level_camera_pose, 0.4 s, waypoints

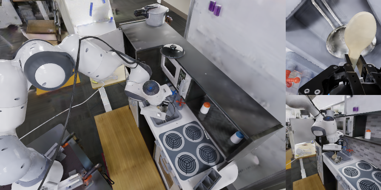R 98 779 605, 19 88 43, -94 4 33, 18. Camera 816, 0 75 66, 100 0 0
R525695401519588543406504533018

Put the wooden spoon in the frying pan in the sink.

R525709405510592537404500528000
